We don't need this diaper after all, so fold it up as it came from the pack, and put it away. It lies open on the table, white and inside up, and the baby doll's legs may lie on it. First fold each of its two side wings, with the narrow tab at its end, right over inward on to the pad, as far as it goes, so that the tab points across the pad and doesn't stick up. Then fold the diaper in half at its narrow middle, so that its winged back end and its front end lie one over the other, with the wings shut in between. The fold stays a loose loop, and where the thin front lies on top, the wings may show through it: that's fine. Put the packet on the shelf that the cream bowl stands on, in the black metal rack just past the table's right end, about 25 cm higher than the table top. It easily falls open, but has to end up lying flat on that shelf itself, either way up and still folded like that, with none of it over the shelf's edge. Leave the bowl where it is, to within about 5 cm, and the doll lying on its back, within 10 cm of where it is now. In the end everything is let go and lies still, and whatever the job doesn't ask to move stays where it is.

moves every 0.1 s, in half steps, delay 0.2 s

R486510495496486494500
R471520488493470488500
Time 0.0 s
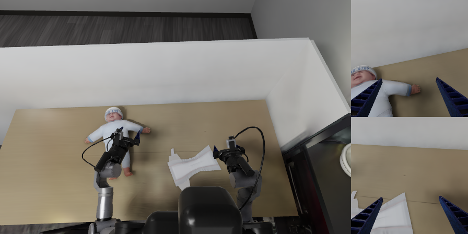C561 R568754343488558580599498515104e580749238 L434752369525525594597498475103e421740237

R467526486491464487500e574482506
R469528486491466487500e579478511
R469528488491466485500
R465526488491464485500
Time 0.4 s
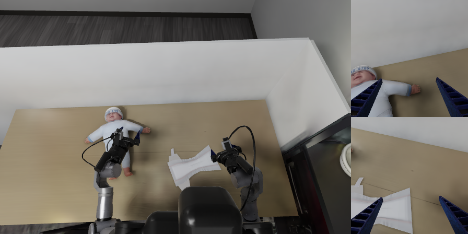C561 R561759340476564573592492538104e588747240 L434752369525525594597498475103e421740237

R467524488491464485500
R467526486491466487500
R467526486491466487495
R467526486491466487495
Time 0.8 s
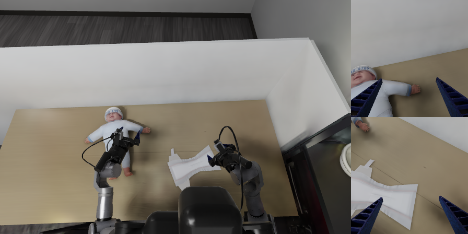C561 R554764338465572561577486562104e595743245 L434752369525525594597498475103e421740237

R467526488493464486500
R467526486491464485500e522476539
R469526486491466485500e521474543
R469526488493466484500
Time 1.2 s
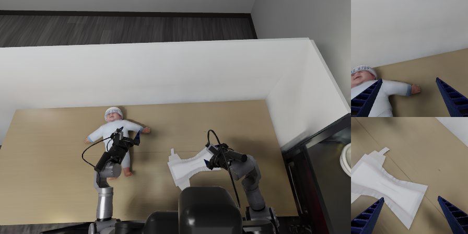C561 R547769334459579546557483580099e598740251 L434752369525525594597498475103e421740237

R469528486491466487500
R467526486491464487500
R471526488491464485500
R471526488491466485500e499470552
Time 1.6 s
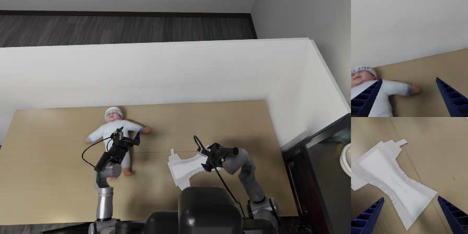C561 R540775331457585530533483593099e599736260 L434752369525525594597498475103e421740237

R473526490491466487495e499468550
R475526489491464485495
R467538486491466485500
R457548483491466487500
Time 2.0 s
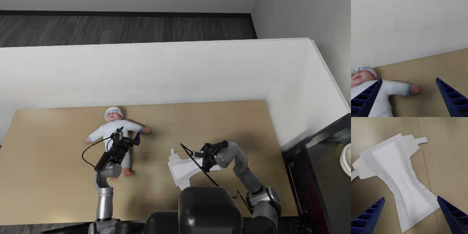C561 R535780329461591514506488599095e597731270 L434752369525525594597498475103e421740237

R473532488494480492500e488480529
R477534491496484492500e492478529
R477544491495478490500
R471546486494478492500
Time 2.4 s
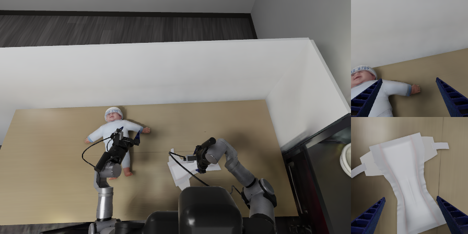C561 R528787326466594503489492599095e592729276 L434752369525525594597498475103e421740237

R484526493498488494500
R488522495498490494500
R486522497498488496500e489482521
R488522497498490496500e491480521
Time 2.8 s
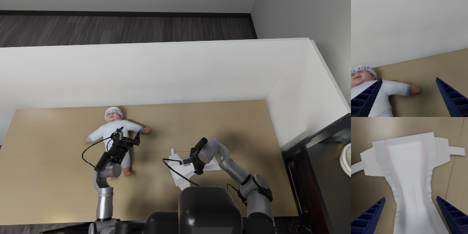C561 R524795324471596496475496597095e587727280 L434752369525525594597498475103e421740237

R496518498500492494500
R492516496498494496500
R492512496498494498500
R494510498e497484514
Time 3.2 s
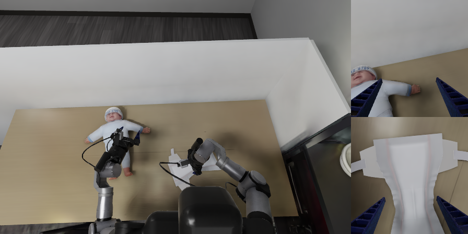C561 R522799323474596493469499595095e585725283 L434752369525525594597498475103e421740237

R492510498500496498500e499482516
R500510502500494496500
R496510498498494498500
R494506498
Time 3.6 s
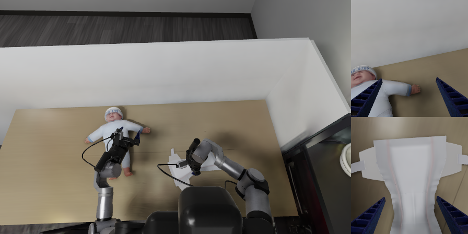C561 R521801323476597491466500594095e583723284 L434752369525525594597498475103e421740237

hold
hold
hold
R498504500
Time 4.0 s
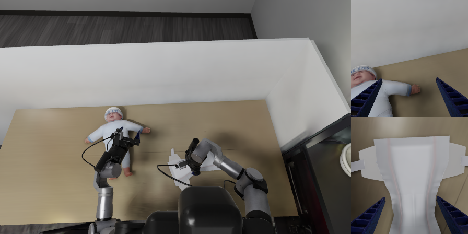C561 R520802322476597490465500594095e582723285 L434752369525525594597498475103e421740237

R496508500
R498512502
R498508502
R500508502e503484510
R498510502e503482512
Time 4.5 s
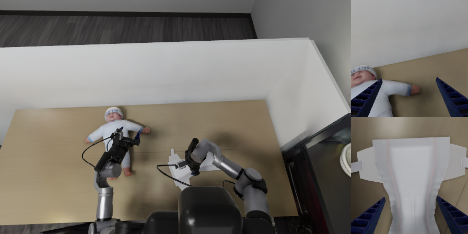C561 R520803323476596490465501593095e581723285 L434752369525525594597498475103e421740237

R504512506
R502508502
R498508500
R498510502
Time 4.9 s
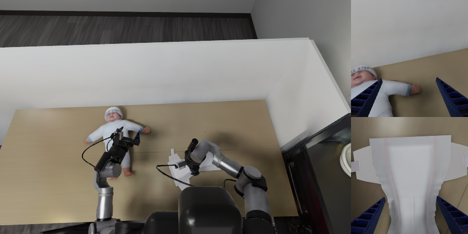C561 R519805323476597490465500594095e581721286 L434752369525525594597498475103e421740237

R498512502e496488508
R500508502e501484512
R504508504
R502510502
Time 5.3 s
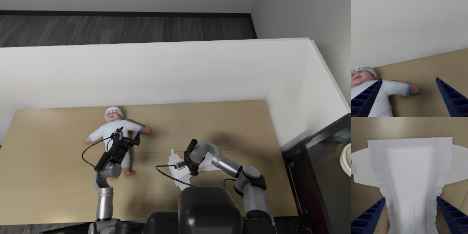C561 R518807323475596490464500593095e580720287 L434752369525525594597498475103e421740237

R500510500500498500500
R500512500
R502512500
R502512500e498490508
